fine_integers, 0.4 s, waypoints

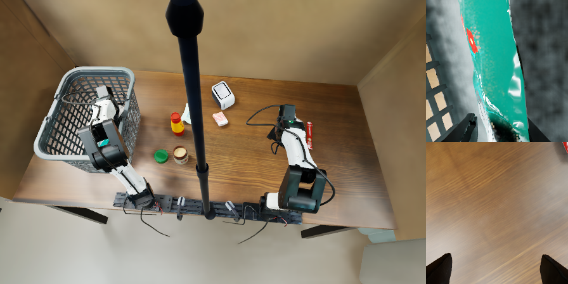R 300 -304 124, 34 -23 -91, -55 -83 0, 69. L 291 479 106, 6 43 -90, -10 -89 -44, 24. Camera -194 -28 988, 47 3 -88, 9 -100 2
29992,-30435,12402,28344,-8498,5997,6890,29115,47927,10605,-26858,1501,-565,2446

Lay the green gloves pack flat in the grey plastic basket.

29984,-30449,12415,28334,-8498,6000,6992,28718,49596,12349,-26557,1225,-83,7627
